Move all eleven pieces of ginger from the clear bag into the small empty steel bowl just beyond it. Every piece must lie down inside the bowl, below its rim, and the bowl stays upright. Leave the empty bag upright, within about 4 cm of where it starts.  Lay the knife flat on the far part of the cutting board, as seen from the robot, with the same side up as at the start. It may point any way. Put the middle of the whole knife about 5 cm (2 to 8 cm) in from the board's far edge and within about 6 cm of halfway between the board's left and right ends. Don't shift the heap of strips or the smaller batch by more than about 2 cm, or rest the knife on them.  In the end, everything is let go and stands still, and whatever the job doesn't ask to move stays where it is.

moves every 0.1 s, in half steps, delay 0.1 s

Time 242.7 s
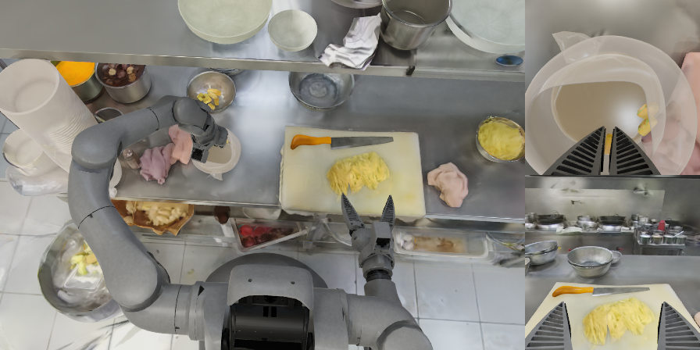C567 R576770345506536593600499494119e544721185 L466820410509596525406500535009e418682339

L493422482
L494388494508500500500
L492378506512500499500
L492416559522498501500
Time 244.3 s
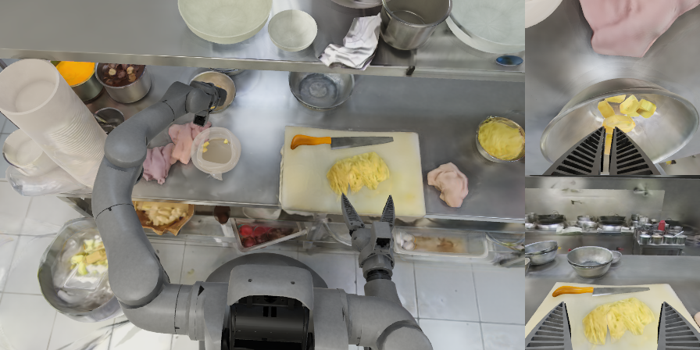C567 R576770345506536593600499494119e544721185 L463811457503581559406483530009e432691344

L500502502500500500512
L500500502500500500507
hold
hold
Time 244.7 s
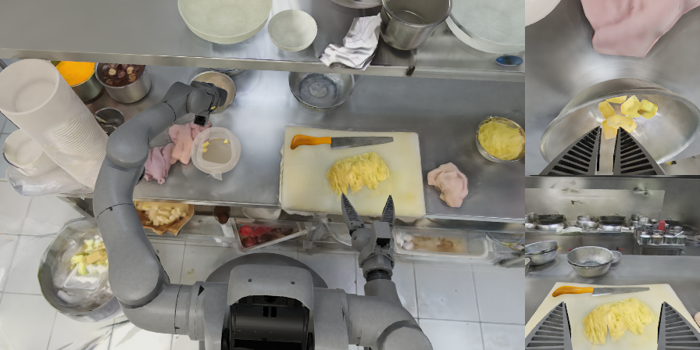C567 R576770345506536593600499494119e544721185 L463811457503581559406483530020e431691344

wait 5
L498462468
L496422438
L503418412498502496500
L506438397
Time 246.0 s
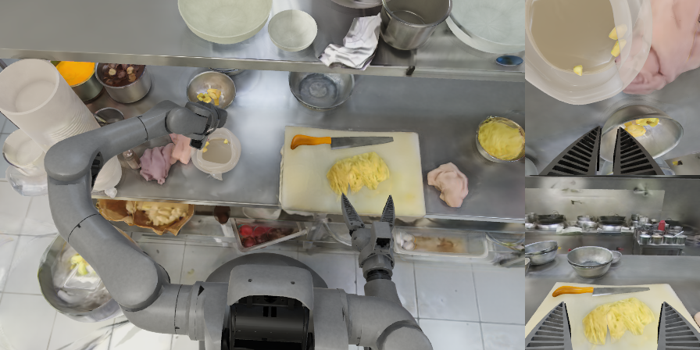C567 R576770345506536593600499494119e544721185 L467797426508583556407486534020e407681333

L510544405460504498500
L508558429448502501500
L507528476470500502500
L508504496492502500500
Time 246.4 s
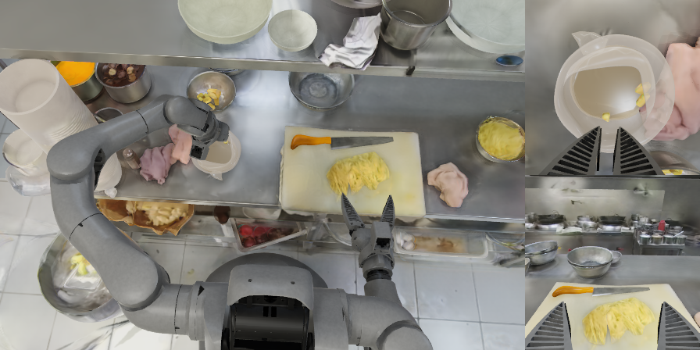C567 R576770345506536593600499494119e544721185 L468805409509594532408496538020e408681334

L504498498
hold
hold
hold
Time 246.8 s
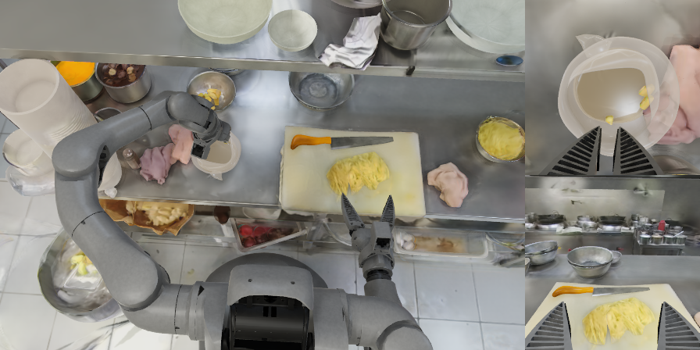C567 R576770345506536593600499494119e544721185 L469805409509595530408497539020e411681336

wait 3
L502510502494500500500
L504520502488500501500
L508526500484500501500
L510528497484500501500
L510532499490500501500
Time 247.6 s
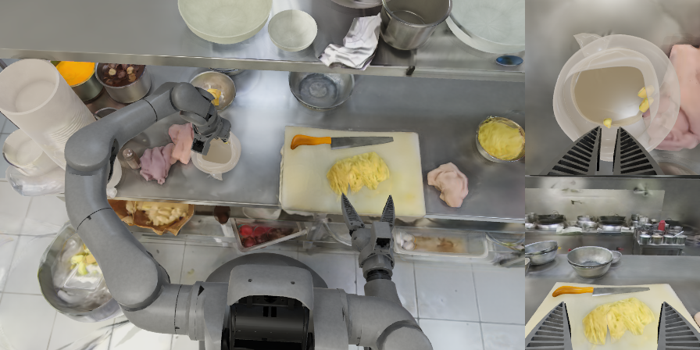C567 R576770345506536593600499494119e544721185 L469808410509597523408499538020e417681339

L510536501
L504538504
L506538504
L506534504
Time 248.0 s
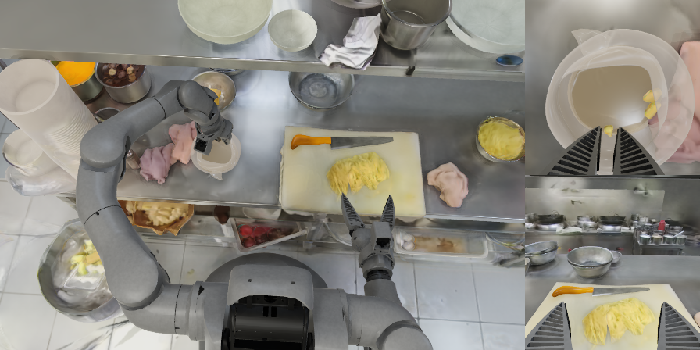C567 R576770345506536593600499494119e544721185 L470814411508598520408500538020e422684341

L506528504
L504520504
L504516502
L502510500
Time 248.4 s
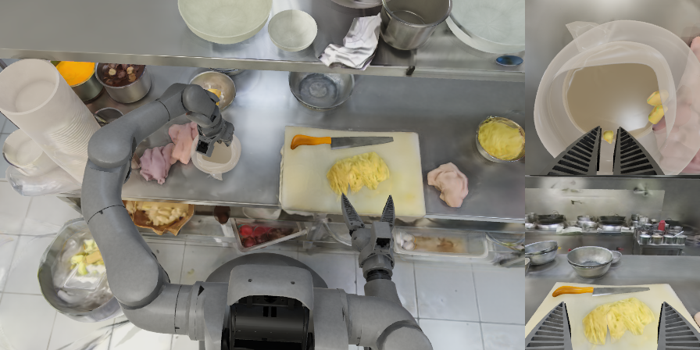C567 R576770345506536593600499494119e544721185 L471819412508598520408500538020e425687342

L502506500
L502504500502500500495
L502502500502500500495
L502502498500500500495
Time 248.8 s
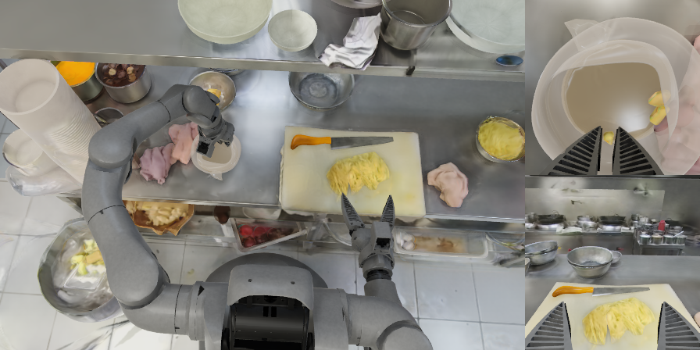C567 R576770345506536593600499494119e544721185 L471820412508597521408500538016e425687342

L502502500500500500495
L502502498500500500495
L502502498500500500495
L502502498500500500495
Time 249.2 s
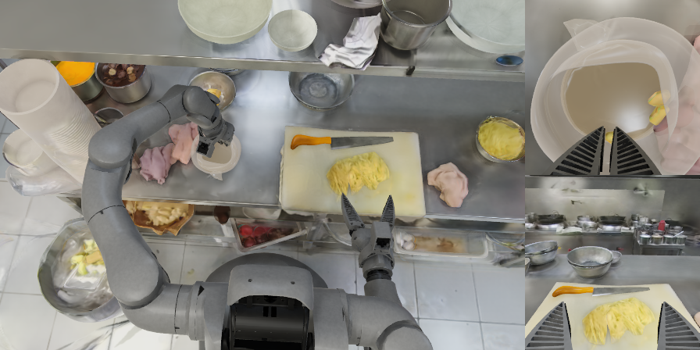C567 R576770345506536593600499494119e544721185 L471820412508597521408500538011e425687342

L502502498500500500495
L502502498500500500508
L502500500
L502500498
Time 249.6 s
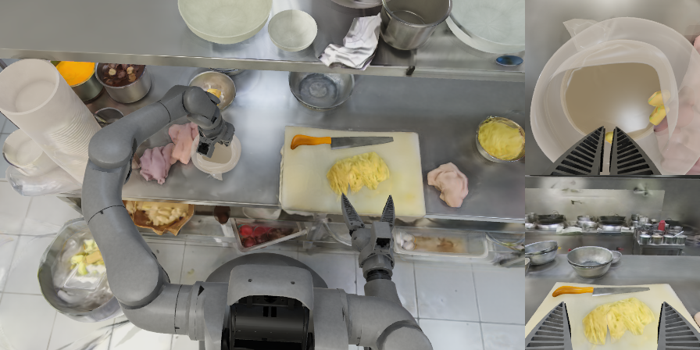C567 R576770345506536593600499494119e544721185 L471820412508597521408499538011e425687342

L500500498
L498458492504500500500
L495414484510500499500
L487380509532500498500
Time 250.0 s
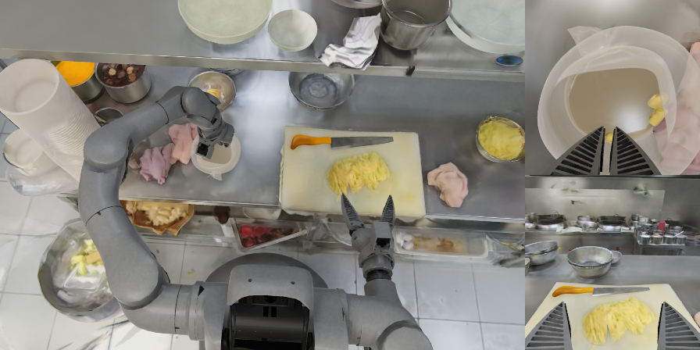C567 R576770345506536593600499494119e544721185 L470816410508597522408498539011e420685340

L478374527550498497500
L458420573544496499500
L445468610530496502500
L442494628524496507500e509530509
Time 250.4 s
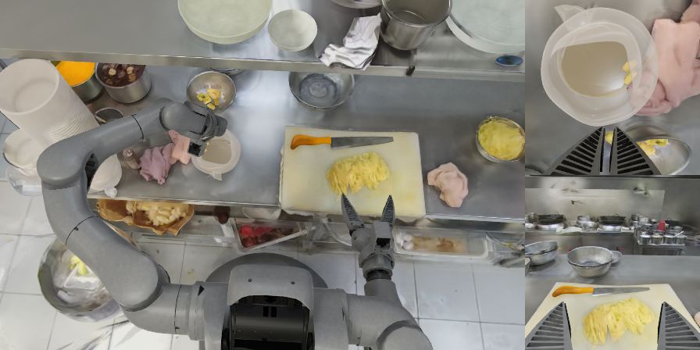C567 R576770345506536593600499494119e544721185 L465797419508588547408488537011e405681331

L446504626522496507500e517538515
L462552593510496503500
L483572581
L500568562
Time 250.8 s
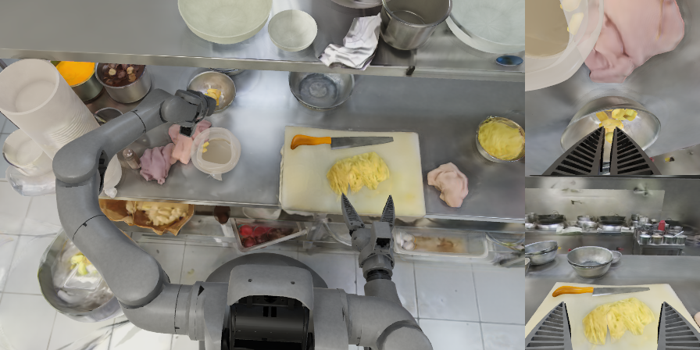C567 R576770345506536593600499494119e544721185 L456801443504581558407481532011e410687335

L503558546
L505534524
L503514512
L502502506500500502514
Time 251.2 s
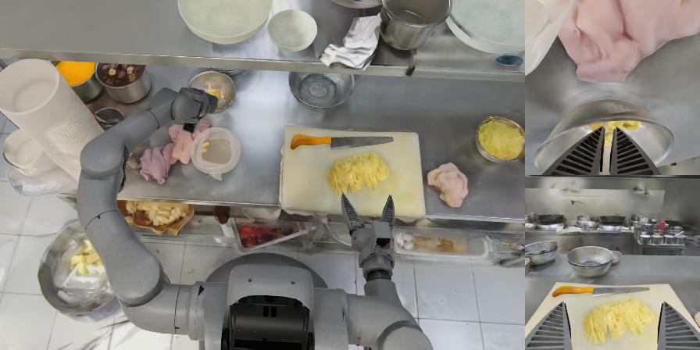C567 R576770345506536593600499494119e544721185 L456811450504581558407482532011e419692340

L498500504500500502512
L498500502500500502507
L496498502
hold
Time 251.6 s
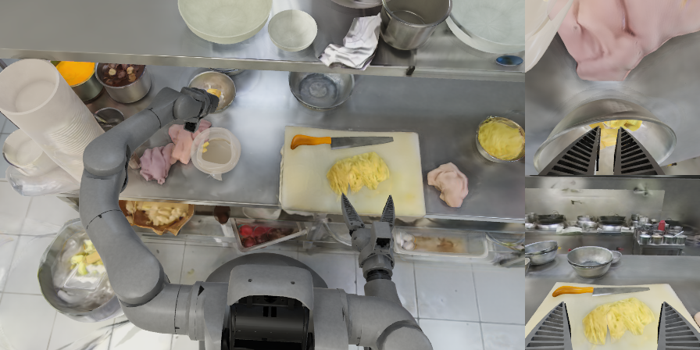C567 R576770345506536593600499494119e544721185 L456811451504581558407481532021e420692340

L496498502
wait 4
L498460470500498500500
L496422438500496498500
L499426420494476492500
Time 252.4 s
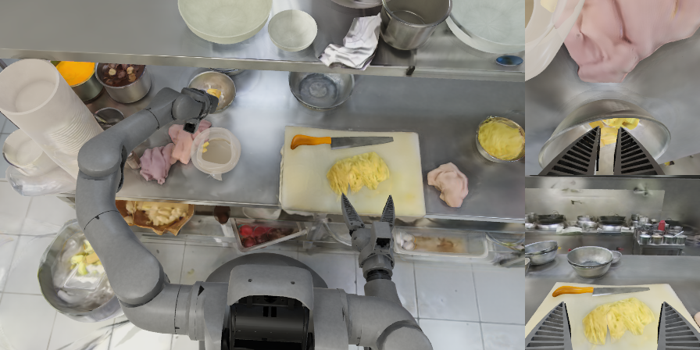C567 R576770345506536593600499494119e544721185 L456806447502581558407480531021e417691339

L497450414489458489500
L507478417487452487509
L505496424485450485509
L508504427485448485505
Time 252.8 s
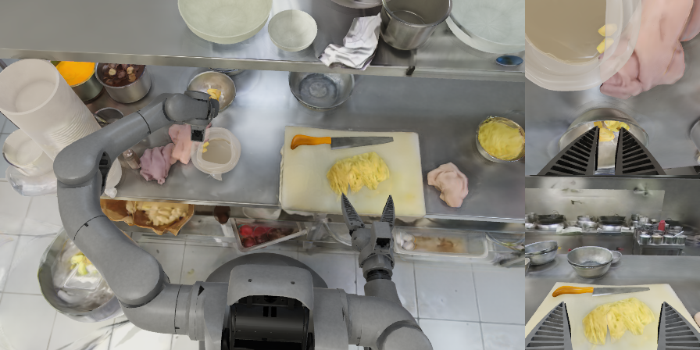C567 R576770345506536593600499494119e544721185 L455797431492586551401488504027e408687334

L508502427485446485500
L511502425485448485500
L514502427485448487500
L511510425485448487500
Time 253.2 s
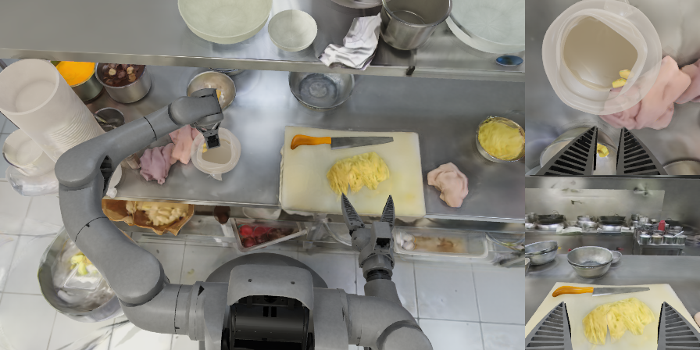C567 R576770345506536593600499494119e544721185 L456797416483591537406496467029e408689334

L514506429487446485500
L511518443493454486500
L511540449495464490500
L508540459494482494500e510502507
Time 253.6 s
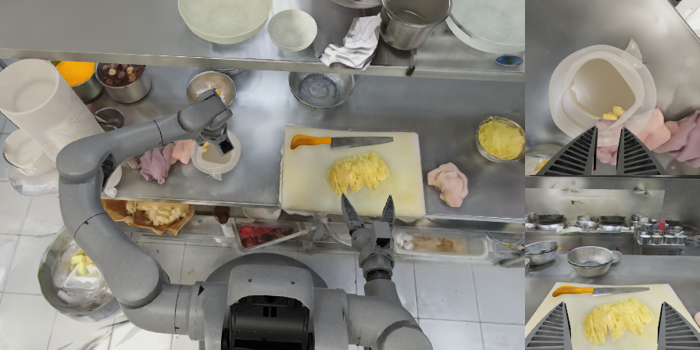C567 R576770345506536593600499494119e544721185 L457801403482595524422500438029e410685335

L505520478496494498500e510490505
L506490506
L506496502
L504500498
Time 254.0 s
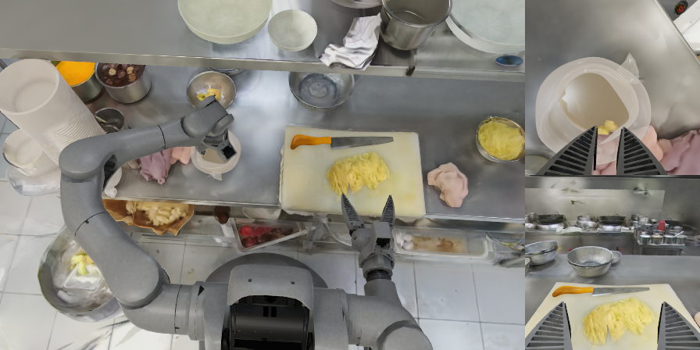C567 R576770345506536593600499494119e544721185 L457805399481596521425500434029e411686336

L504502498
L504502498
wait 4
L494526502500502502500
L491550509
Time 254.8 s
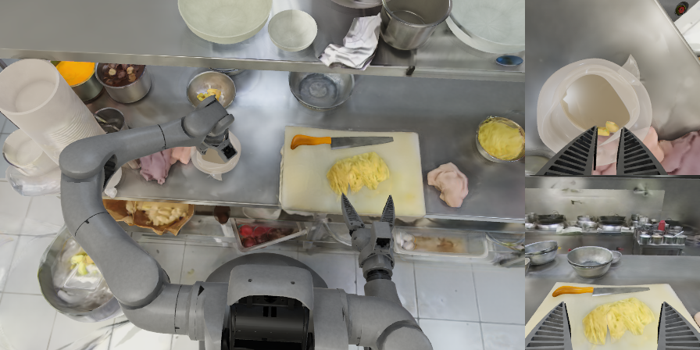C567 R576770345506536593600499494119e544721185 L458806399482596521425500434029e412686336

L487558511
L487552511e523504513
L489542509e523494513
L495518518
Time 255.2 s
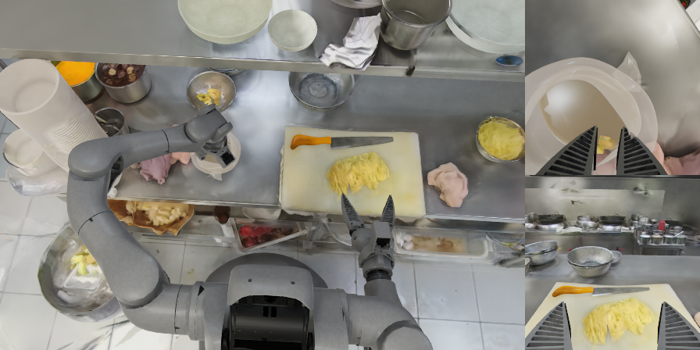C567 R576770345506536593600499494119e544721185 L455817400481596520425499434029e415689338

L497510514
L496510506
L492508506e512484505
L489504509e512478505
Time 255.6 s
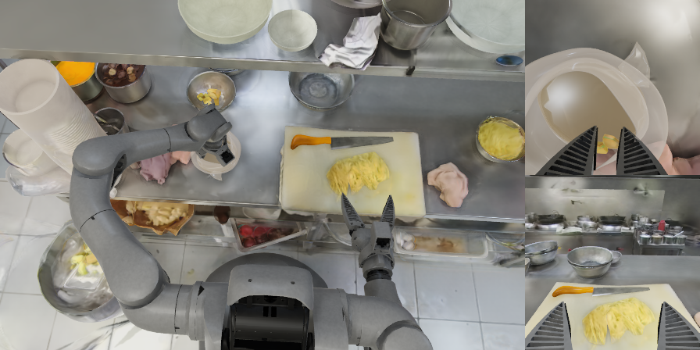C567 R576770345506536593600499494119e544721185 L455820402481596521425499434029e417689339

L489494517
L491496513
L494500506
L496500504
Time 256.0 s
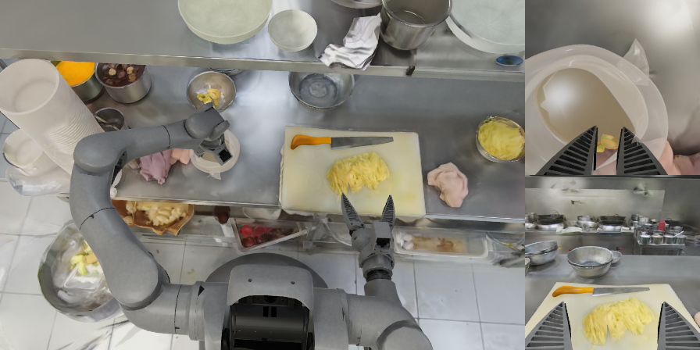C567 R576770345506536593600499494119e544721185 L453820404481596521425499434029e418686340

L498500502502500500495e510486503
L498500500502500500495e508486503
L500496504502500502495
L500498502500500500495
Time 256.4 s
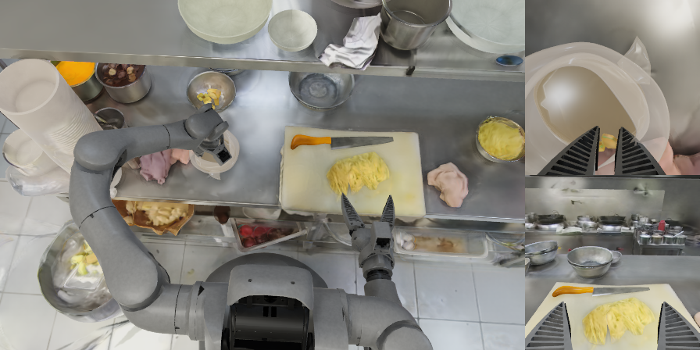C567 R576770345506536593600499494119e544721185 L453820404481596521425500434024e419685340

L496500502500502500495
L496500502500502500495
L498498504500500502495
L500498502500500500495
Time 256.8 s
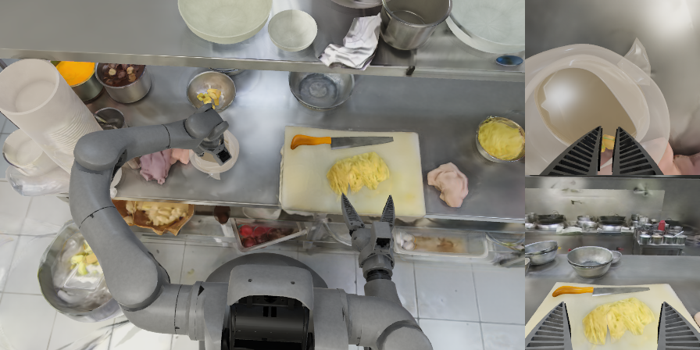C567 R576770345506536593600499494119e544721185 L453820404481596521424500435016e419685340

L500500500500500500495
L500500498500500500495
L502500498500500500495
L502500498500500500495
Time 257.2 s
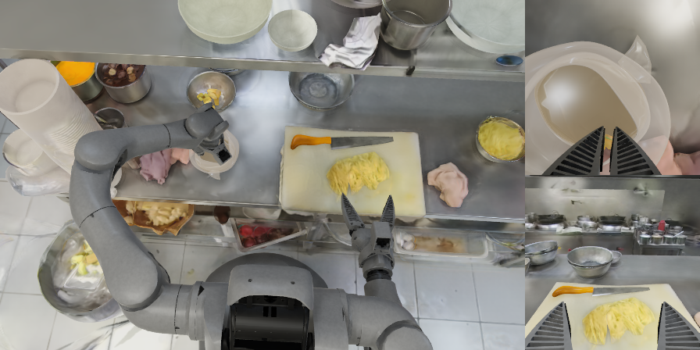C567 R576770345506536593600499494119e544721185 L453820404481596522424500435011e420685340

L500500498500500500495
L500500500500500500495
L500500500500500500509
hold
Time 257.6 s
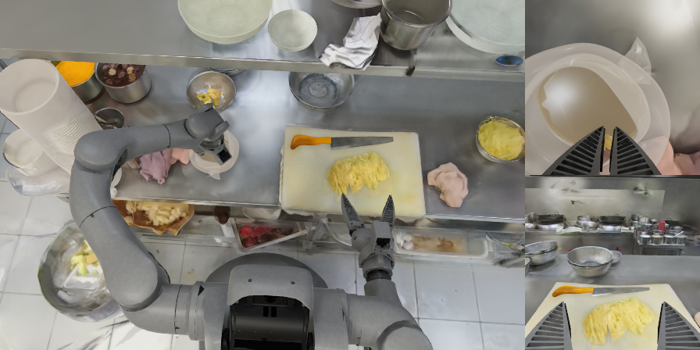C567 R576770345506536593600499494119e544721185 L453820404481596522424500435011e420685340

hold
hold
L500500500500500500522
L500498500500500500522
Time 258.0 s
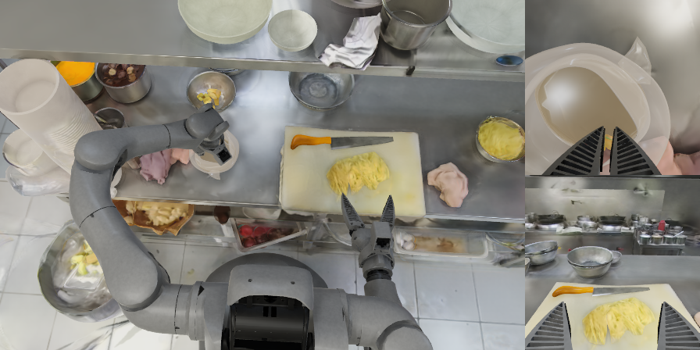C567 R576770345506536593600499494119e544721185 L453820404481596522424500435015e420685340

L500498500500500500513
hold
hold
hold
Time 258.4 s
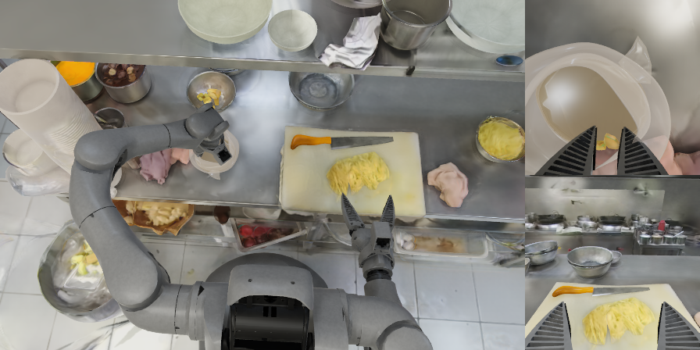C567 R576770345506536593600499494119e544721185 L453820404481596522424500435031e420685340

L500500500496488496495
L500498500494478494495
L498500502494474492495
L500504500491472491495
L498506500491472491495e514500507
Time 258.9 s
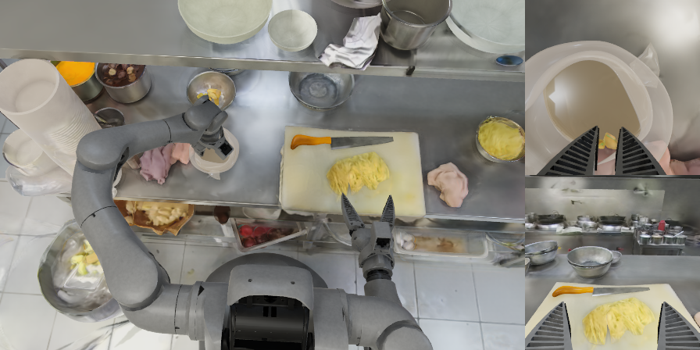C567 R576770345506536593600499494119e544721185 L453819404483597515435500424024e421685341

L498506500491474491500e516498507
L498498508498480494500
L498498506500486498500
L498502500500486500500
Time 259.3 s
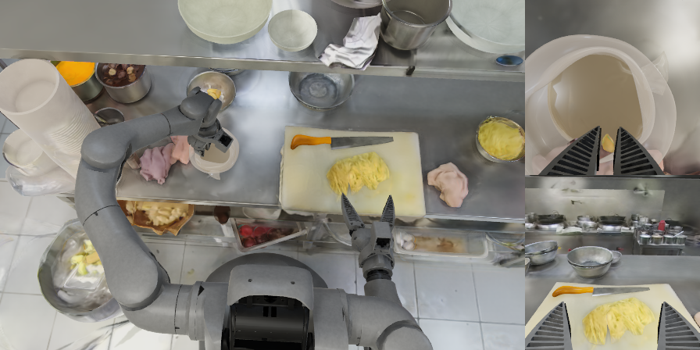C567 R576770345506536593600499494119e544721185 L453820404487599508448499415020e422685341

L494502496500484500500
L494502494500484500500
L494502492500484500500e508490503
L496502492500486500500e510488503
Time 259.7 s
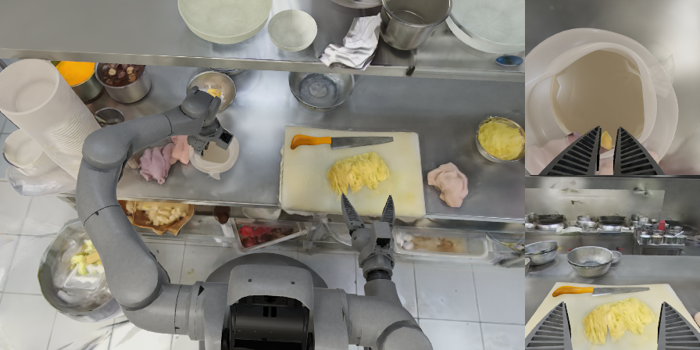C567 R576770345506536593600499494119e544721185 L451820403486599506458499409020e423686341

L498494504502488500500
L500498504500492500500
L502500506
hold
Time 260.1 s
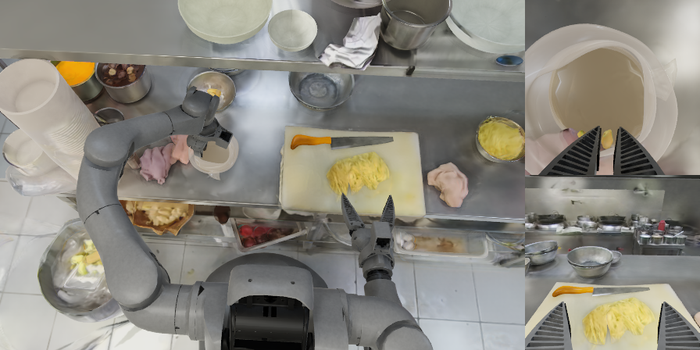C567 R576770345506536593600499494119e544721185 L451820403485599505465499406020e424684342

hold
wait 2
L498500500500498500500
L492500502502494502500
L490500505
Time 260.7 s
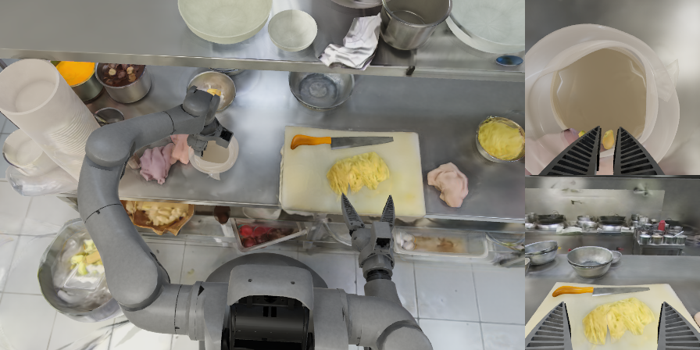C567 R576770345506536593600499494119e544721185 L450820403485599505466499406020e425685342

L494502504
L496502502
L498502502
L500502502500500500495e510490503
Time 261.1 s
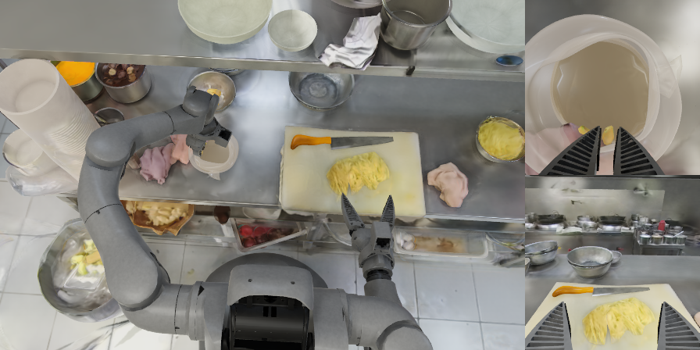C567 R576770345506536593600499494119e544721185 L449820403484599505467500405020e425685342

L500502502500500500495e508490503
L500496506500500500495
L500498504500500500495
L496500502500500500495
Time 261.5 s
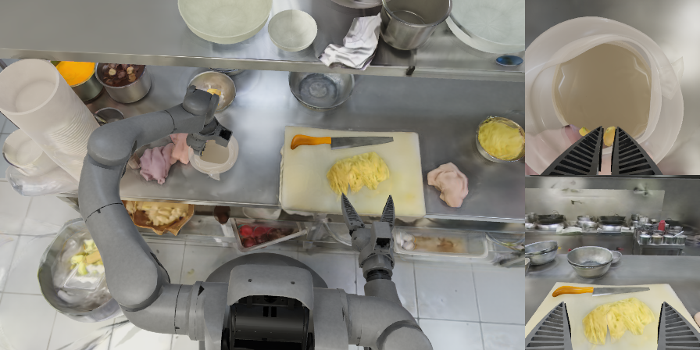C567 R576770345506536593600499494119e544721185 L450820403485599505468499405014e426684343

L498500500500502500495
L498500500500502500495
L498500500500500500495
L498500500500500500508
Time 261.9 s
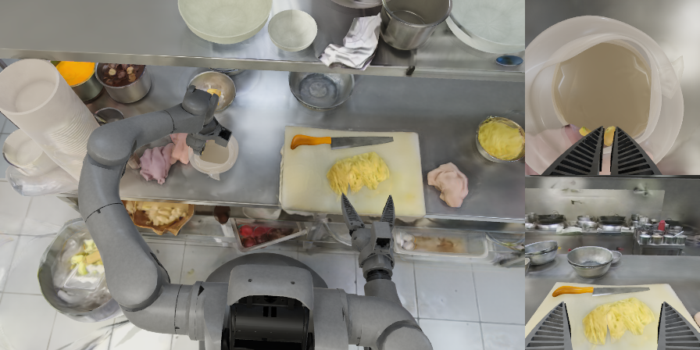C567 R576770345506536593600499494119e544721185 L449820403485599505467499406013e426684342

hold
hold
hold
L506460498504500500500
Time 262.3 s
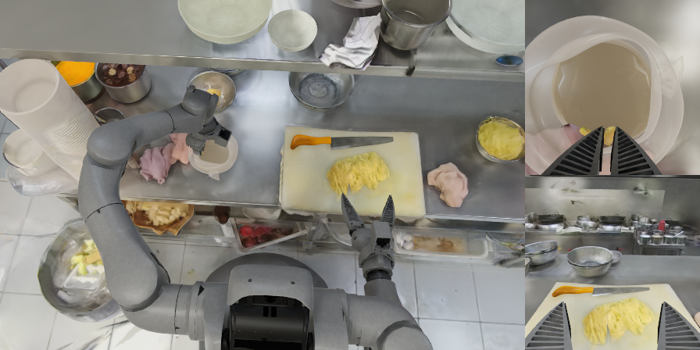C567 R576770345506536593600499494119e544721185 L449820403485599505467499406013e425683342

L512420497508500500500
L517386511518498497500
L515376523524496495500
L520414571533490488500
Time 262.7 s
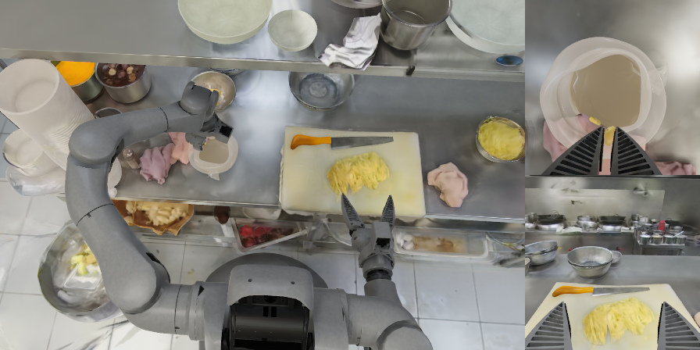C567 R576770345506536593600499494119e544721185 L452805403486598512468507406013e420676339

L527456615541486481500
L525492619541484477500
L523508613539484478500
L521516611537482478500
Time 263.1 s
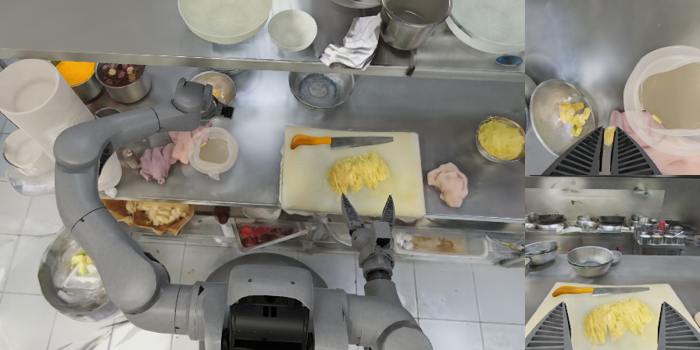C567 R576770345506536593600499494119e544721185 L458795427497592540478538410013e414676337

L523518611535484478500
L516546591521488485500e521580515
L513574573507494492500e545580521
L507582546
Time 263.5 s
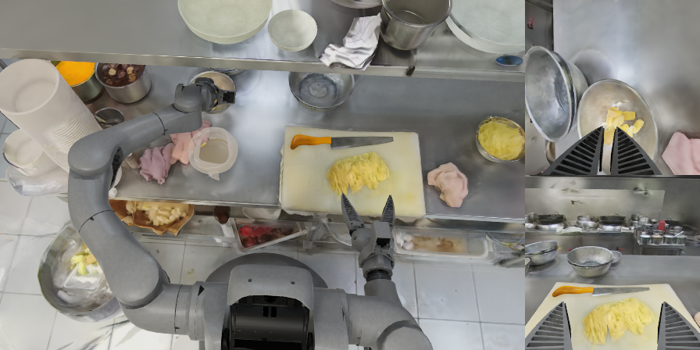C567 R576770345506536593600499494119e544721185 L462798449504581559493559419013e416688338

L508564532
L509534519
L509514509
L506504504500500500514
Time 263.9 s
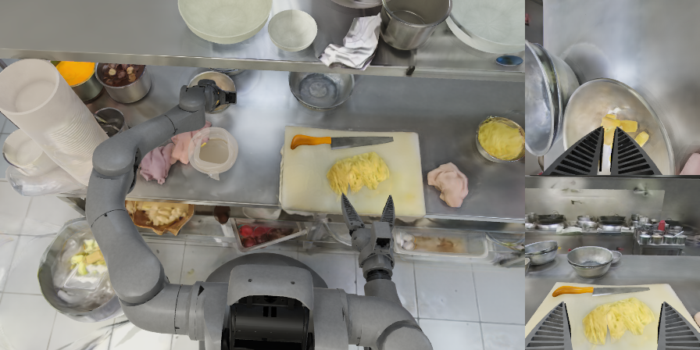C567 R576770345506536593600499494119e544721185 L462809455504581558494558419013e424696341

L502500502500500500512
L502498502500500500507
hold
hold
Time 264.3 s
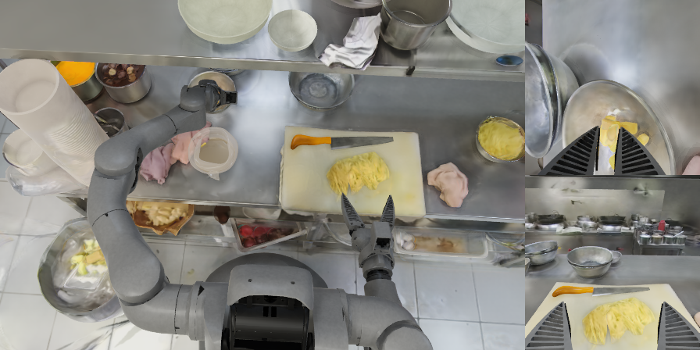C567 R576770345506536593600499494119e544721185 L463809455504581558494558419023e423695341

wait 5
L498460462498504502500
L493422422496510506500
L478428405489526519500
L472456402480540529500
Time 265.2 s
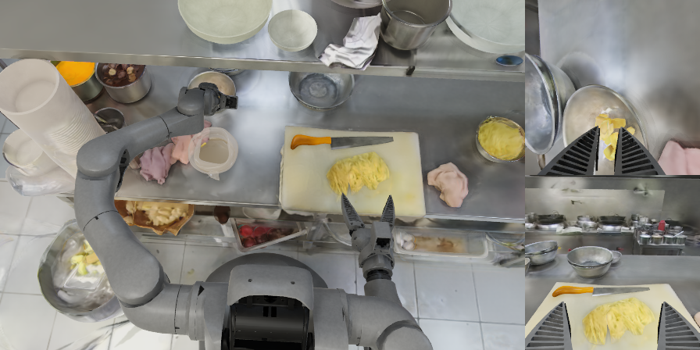C567 R576770345506536593600499494119e544721185 L463802444504584554486554417023e416689339

L480470405478546531512
L484470411478548529512e473454480
L484482409474548530507e481464483
L482496403472546530500
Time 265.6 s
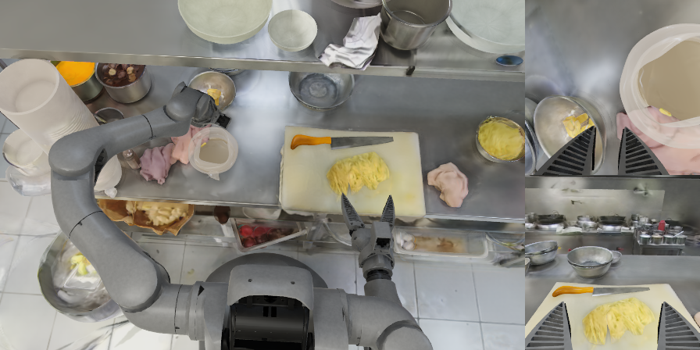C567 R576770345506536593600499494119e544721185 L458799423499592538449532420034e411679335

L487524417459536523500
L492548430449528517500
L500536464468514508500
L507516488490506503500
